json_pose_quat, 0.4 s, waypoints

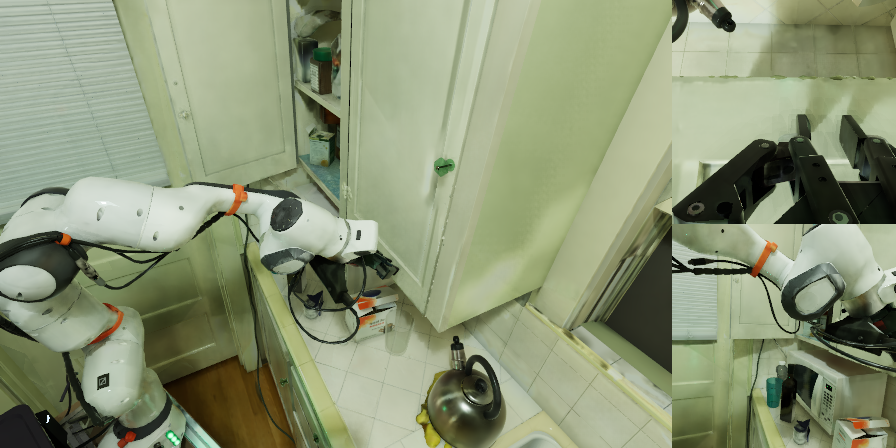R 522 -361 400, 66 -31 -68, 44 90 1, 29. Camera -77 -654 1006, 64 49 -59, 61 -79 1
{"arm": {"position": [0.522, -0.361, 0.400], "rotation": [0.391, 0.208, 0.893, -0.085], "gripper": 0.029}}

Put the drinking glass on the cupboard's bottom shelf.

{"arm": {"position": [0.501, -0.348, 0.375], "rotation": [0.378, 0.150, 0.912, -0.055], "gripper": 0.030}}
